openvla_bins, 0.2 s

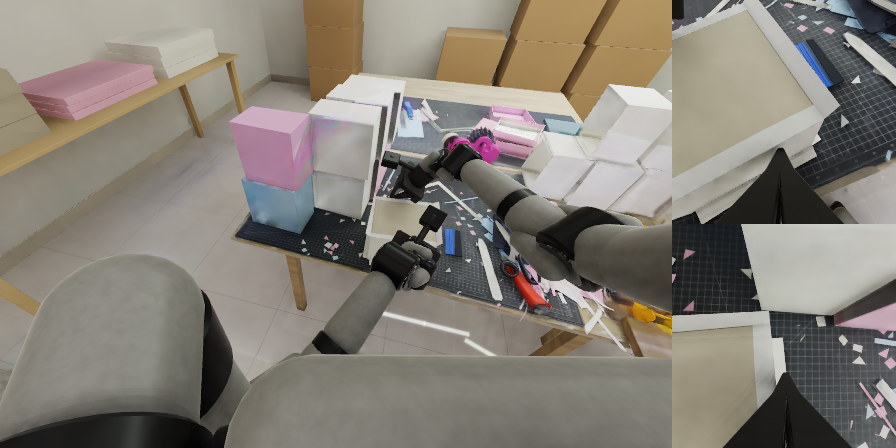R 166 -80 784, -50 41 76, 30 -74 60, 0. L 200 63 660, 44 -2 90, 78 50 -37, 0. Base. Camera 604, 0 -70 -72

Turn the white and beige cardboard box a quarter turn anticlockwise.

129 116 110 129 137 145 0 115 114 115 127 122 130 0 128 128 128
